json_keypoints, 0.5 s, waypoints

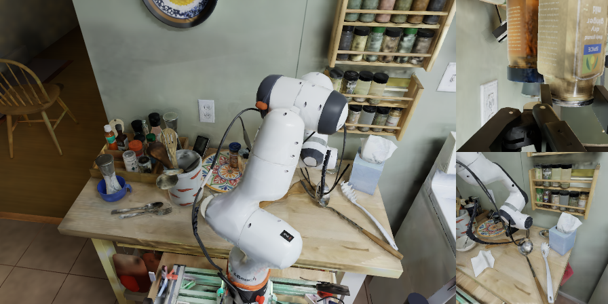R 518 48 121, 23 95 -22, -97 23 0, 39. Camera -499 -13 979, 76 11 -64, 14 -99 0
{"arm": {"points": [491.0, -65.9, 147.4, 547.1, 41.1, 121.3, 489.7, 54.9, 121.2]}}

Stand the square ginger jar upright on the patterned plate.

{"arm": {"points": [489.2, -66.9, 139.9, 552.7, 38.4, 114.1, 480.4, 55.7, 113.8]}}
